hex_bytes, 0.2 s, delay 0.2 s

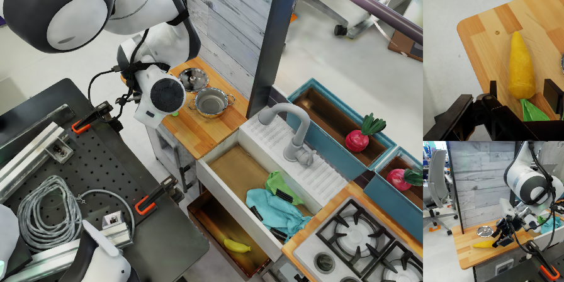R -161 829 613, -22 77 60, 95 2 31, 58. Camera 881, 0 88 47, 100 0 0

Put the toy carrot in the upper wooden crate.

7E7801845800800800589
